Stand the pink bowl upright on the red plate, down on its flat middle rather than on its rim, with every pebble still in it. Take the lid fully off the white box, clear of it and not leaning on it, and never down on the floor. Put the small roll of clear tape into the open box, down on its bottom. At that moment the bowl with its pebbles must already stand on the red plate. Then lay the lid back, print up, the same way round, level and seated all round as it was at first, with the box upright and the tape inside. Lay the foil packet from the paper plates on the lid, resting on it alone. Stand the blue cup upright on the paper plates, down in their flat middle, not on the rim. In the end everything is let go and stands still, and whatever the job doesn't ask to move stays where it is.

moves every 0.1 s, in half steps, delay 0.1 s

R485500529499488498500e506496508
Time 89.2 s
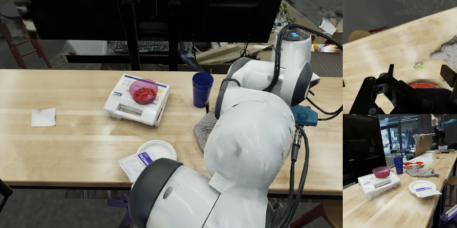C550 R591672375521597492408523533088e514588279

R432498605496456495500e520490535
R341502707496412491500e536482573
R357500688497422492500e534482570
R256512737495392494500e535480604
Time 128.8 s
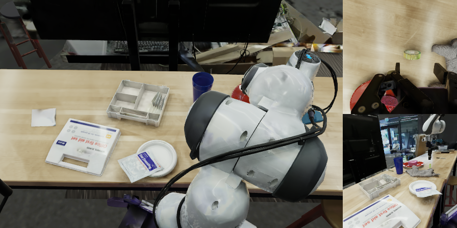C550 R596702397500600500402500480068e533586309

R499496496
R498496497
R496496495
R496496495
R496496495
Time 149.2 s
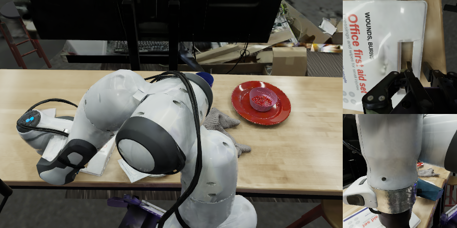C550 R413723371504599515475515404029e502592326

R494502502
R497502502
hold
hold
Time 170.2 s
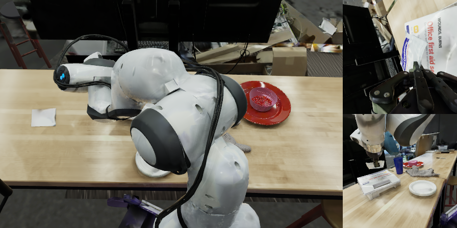C550 R465682444542564564465577446001e512589323

R500504497
R503502498
R503500498
R503498498
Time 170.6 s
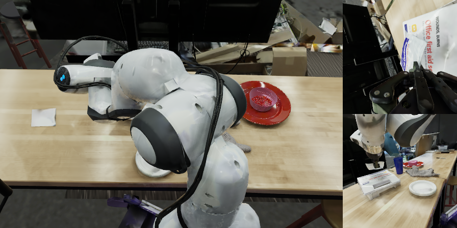C550 R465683444542564564465576446001e512589324

R503498498
R502496499
R502496499
R503496500
R503496500
R502496499
R502512499
R502526499
R502538499
R500548500
R496546501498500501522
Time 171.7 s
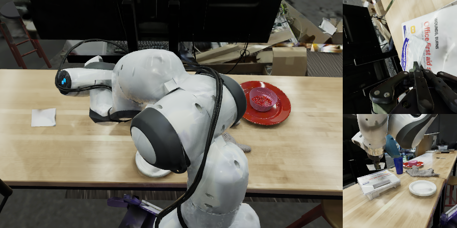C550 R466685443542564565466577446001e511590324

R493540500498500501522
R491538502498500501530
R490538500498500501521
R489546499498500501518
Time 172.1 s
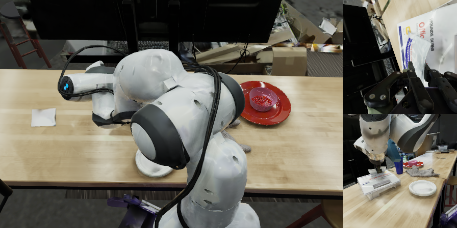C550 R466690443542564565466577446026e511590326

R488556497498500501509
R485558494498500501511
R484556492
R480540487
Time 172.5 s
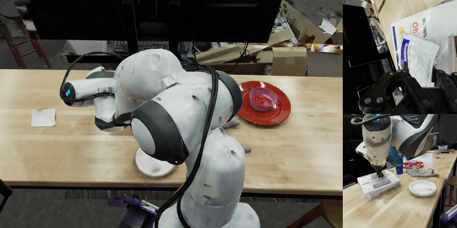C550 R465696442542564565466577446042e511591329

R478526484
R473512475
R469504466
R470480460491502504500
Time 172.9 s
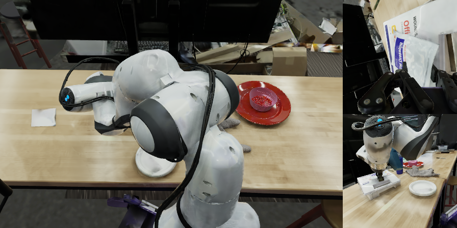C550 R463699440541564565465577446044e510592330

R473454458482502509500
R483416465469502516500
R489386476461500522500
R493392488465498520500
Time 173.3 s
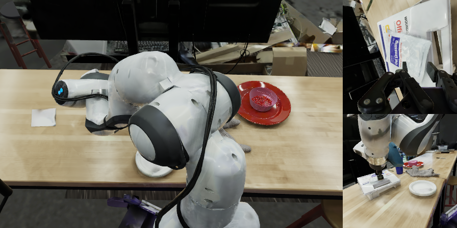C550 R459694434538573558459569440044e510590325

R495414494472496516500
R494456495482494509500
R491488494486494505500
R491504494490496503500
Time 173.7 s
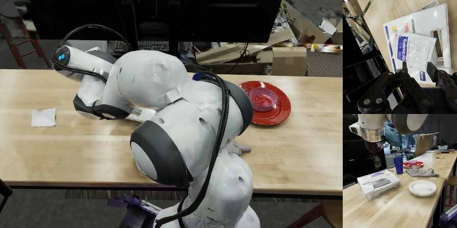C550 R459681434532581550454559434044e512587316

R491508494491496502500
R492508496491496502500
R492508496493496500500
R493506498493496500500
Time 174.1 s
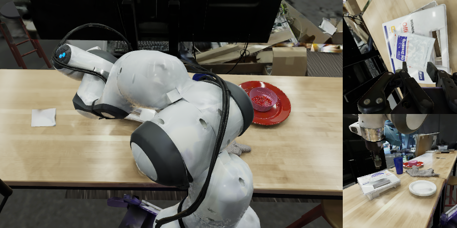C550 R459681433531582548454558432044e512587316

R493504500
R494502502
R495502504
R495502504
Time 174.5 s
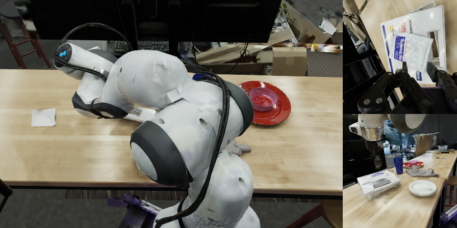C550 R459681433530583547455556430044e512587316

R497502502
hold
hold
hold
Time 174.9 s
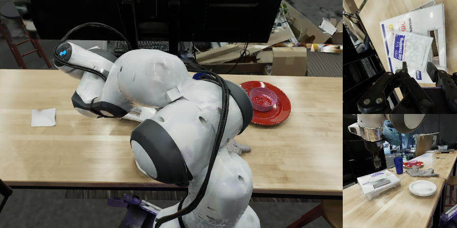C550 R458682433530583547455555430044e512588317

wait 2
R508498501e502500499
R532498508494504499500e504500502
R562498518488506497500e508500504
R598498529479508499500e513500507
R631496536472510499500e519500508
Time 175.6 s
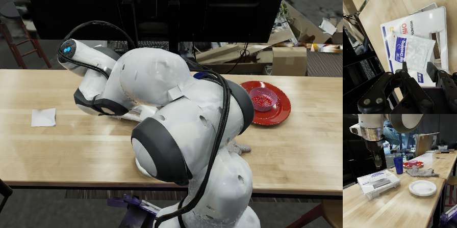C550 R462682435530585543454553429044e513588318

R654496536467510503500e523500510
R668494532465508507500e526500511
R675492525464506512500e529500508
R676490516465502517500e530500507
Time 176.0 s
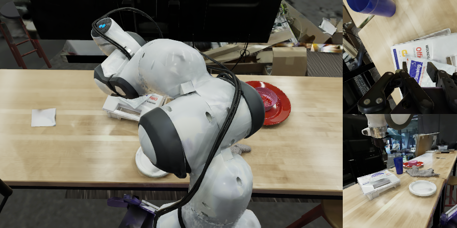C550 R485682441530591528450540423044e517588320

R670486508467500523500e531500504
R658482500471498525500e530500502
R643478496478496527500e527498499
R624478491484496525500e524498499
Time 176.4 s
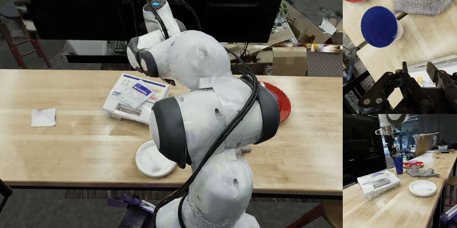C550 R512681444518598512446520419044e521588321

R603478489488496524500e520498497
R576480487492496519500e516498495
R549484488494496512500e511498494
R523488487495498506500e504498495
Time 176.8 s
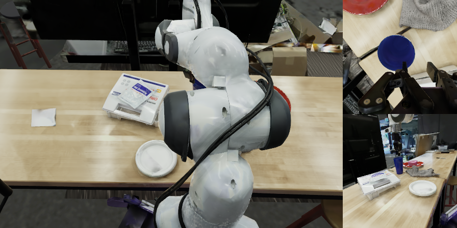C550 R528679444506600507445510417044e525588321

R506492488
R499494488
R500496490
R500496490
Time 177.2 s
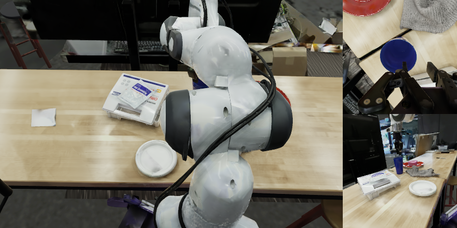C550 R530678443504600507446508416044e525588321

R500496493
R501496494
R499496496
R500498497
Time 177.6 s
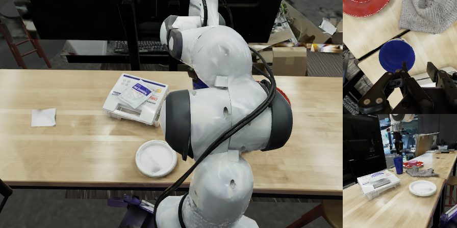C550 R530678443504600505446507416044e525588321

hold
hold
hold
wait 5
R502532499500500500490
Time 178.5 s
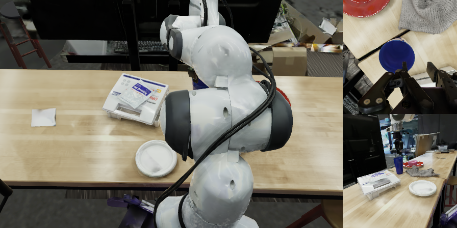C550 R530677443504600505446507416044e525588321

R503562500500500500490
R505588504501500502492
R506596511
R507592515
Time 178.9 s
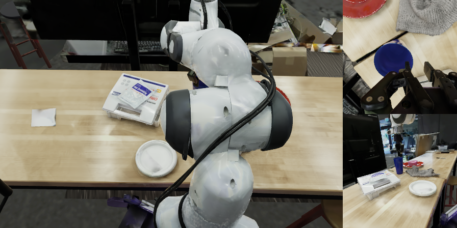C550 R530683441504600504446505416033e526588322

R505568516
R503544518
R503524518506500498466
R503514518506500498466
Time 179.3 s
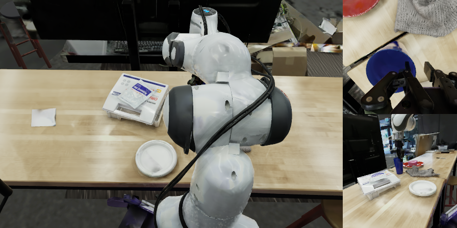C550 R531693441502600503446504416033e527589325

R505512516505500496468
R504512515505500496478
R504512515505500496488
R504514515505500496495
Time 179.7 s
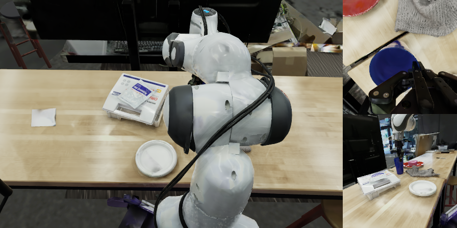C550 R531693441502600504446505416005e527589325

R504514512505500496495
R502516509
R501492504
R500470503
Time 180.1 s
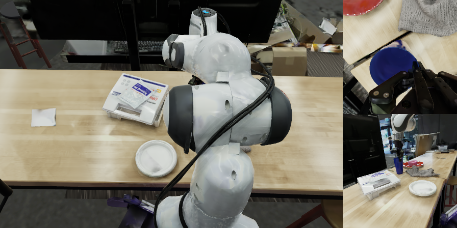C550 R531693443504600506446507416004e527589325

R500426500
R500382500
R500382497
R498398491
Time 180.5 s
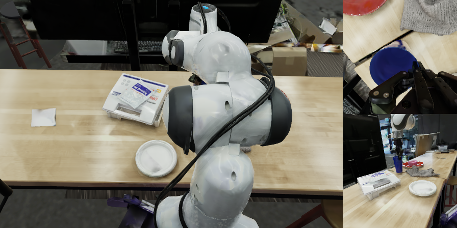C550 R531687444504600507446508416004e526589324

R496432488
R495460486
R493472488495500504496
R493474488495500504496
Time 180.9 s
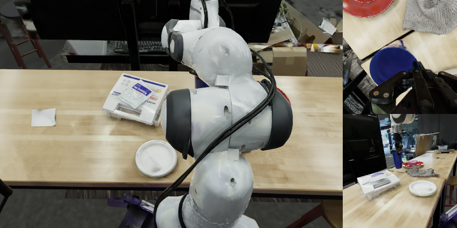C550 R532680445505600508446510416004e526588322

R493474488495500504496
R493474488495500504496
R493476490
R494480492
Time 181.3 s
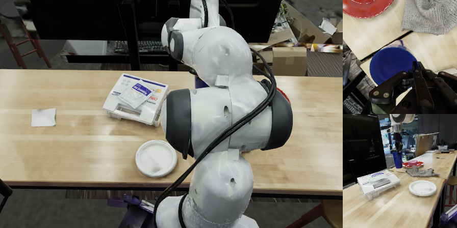C550 R532678444505600506446508417004e526588322

R496488495
R499496496
hold
R503504500
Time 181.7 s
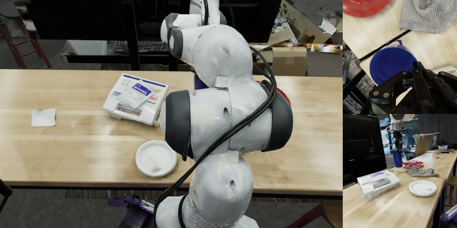C550 R531676443504600506445507417004e525588321

R503504500
R503504500
R503504500
hold
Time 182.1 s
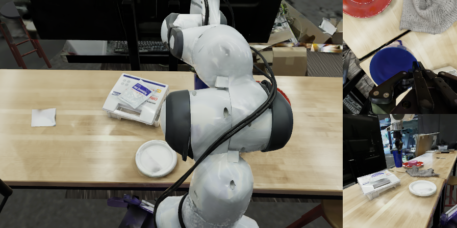C550 R531676443504600506446507416004e525588321

R500504500
R498504501
R498504501
R487500493e497498492
R454488470501498502496e486492468
R408472432500498503496e471486429
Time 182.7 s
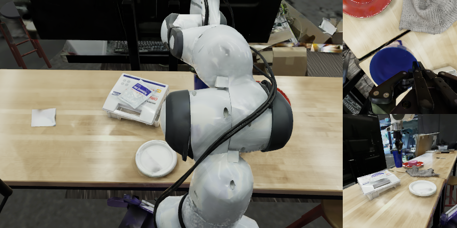C550 R530676443503600506446506416004e525587320

R361458385500496503496e456480380
R329450333e447482332
R323454288503500498496e445492287
R381468329505502496496e461498324
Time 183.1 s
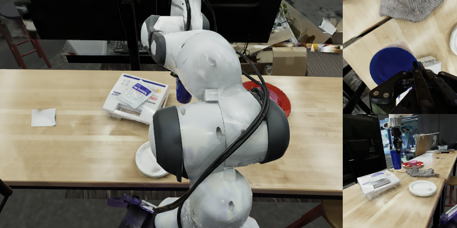C550 R509672430499600503450503414004e521586310

R401484311506504495496e471516308
R421504301504508495496e481534301
R424524283504510495496e491554288
R440534284505512494496e501572285
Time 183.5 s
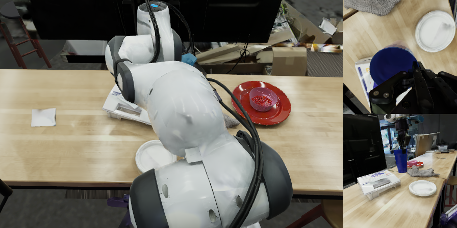C550 R490670403500600502452502413004e516587285

R467538306510514493496e511582297
R492536345511514494496e517582328
R508526396512512496496e515568372
R513514442509510498496e514548419
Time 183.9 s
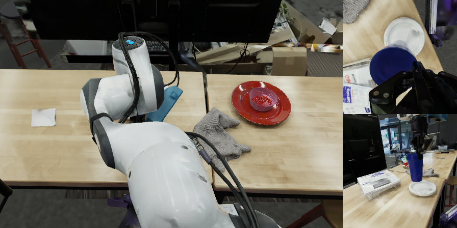C550 R481676376503600502450504414004e516595262

R512504473507510500496
R507498490504508499496
R502494496503508500496
R499492498503506500496
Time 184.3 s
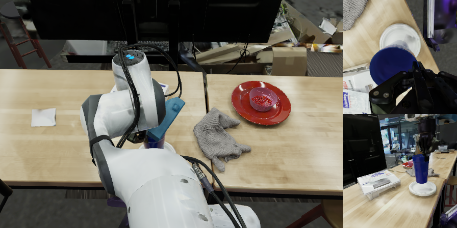C550 R483678371504600505448506415004e516600254

R499492498503506500496
R499492498
R499492498
R499494498
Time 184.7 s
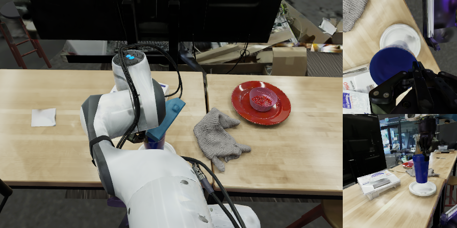C550 R483678371504600505446507416004e516600253

R499498498
hold
hold
hold
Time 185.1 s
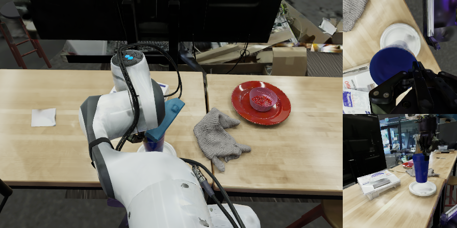C550 R483677371504600506446507416004e517600253

hold
R509530498
R513560497
R512572499
R505574506
R497556510
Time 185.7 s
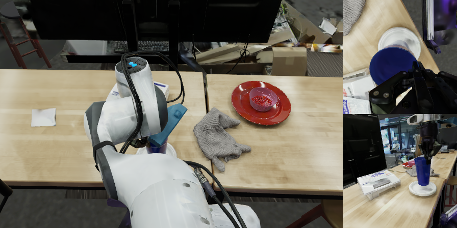C550 R485684369505600504445506417004e517600253

R491540512
R490524513
R488516514
R488512514504498502530
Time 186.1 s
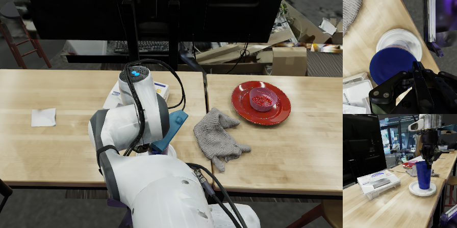C550 R486689369505600504445506417004e518600253

R487510513504498502530
R489500511504498502529
R489492511504498502518
R492456509503498500510
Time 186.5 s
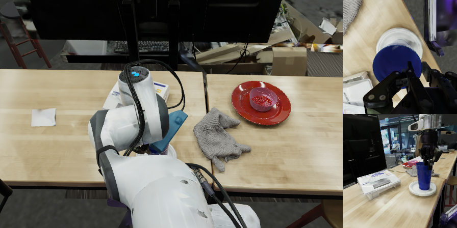C550 R486689369505600505445506417029e518600253

R492420509
R495376506501498502540
R501346504500498500540
R508370504500500497540
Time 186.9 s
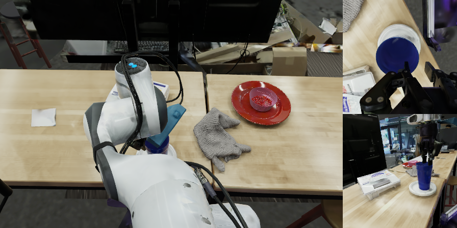C550 R483680370503600506446506416041e518600252

R511406504499500496540
R515452503499500496532
R515478503498500494522
R518488504496500495513
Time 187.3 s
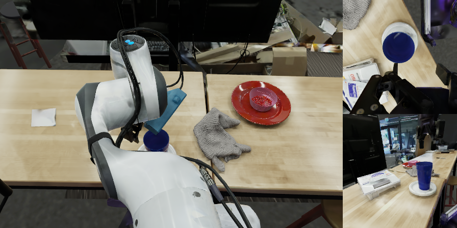C550 R482666370502600507446507416080e518601251

R517490502496500495500
R515490503
R514490505
R511490504
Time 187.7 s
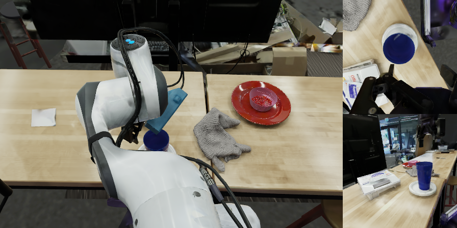C550 R483666370502600507445507416087e518601251

R506494505
R502498503
hold
hold
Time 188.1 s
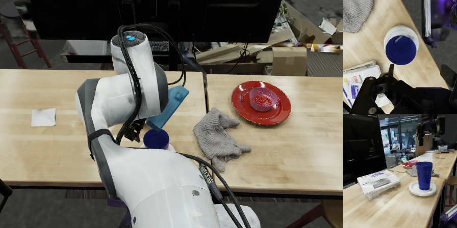C550 R485665370504600506445507417087e517601251

hold
hold
hold
hold
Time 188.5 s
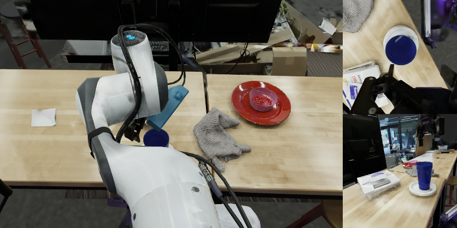C550 R485665370504600505446506416087e517601252

hold
hold
hold
hold
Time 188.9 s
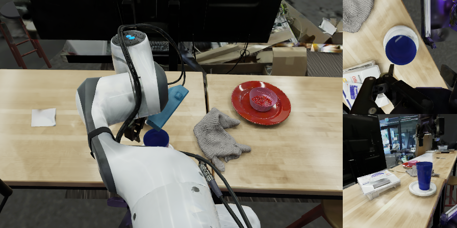C550 R485665370504600505446506416087e517601252

hold
hold
hold
hold
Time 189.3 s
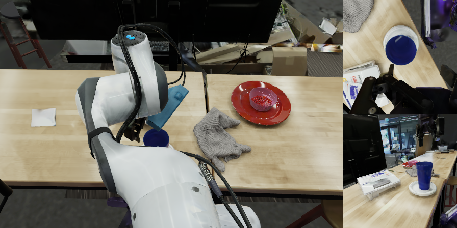C550 R485665370504600505446506416087e517601252

hold
hold
hold
